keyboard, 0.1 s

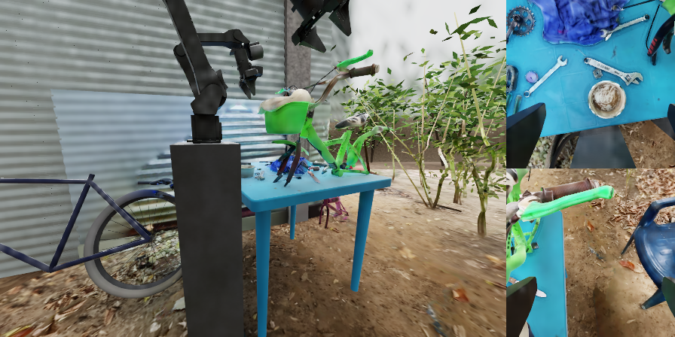R 220 -253 516, 73 65 22, 29 0 -96, 86. L -8 -197 880, 28 96 9, 22 3 -97, 86. Camera 205, 0 19 98, 100 0 0

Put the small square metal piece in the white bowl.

L> f5 w2 j1 x10
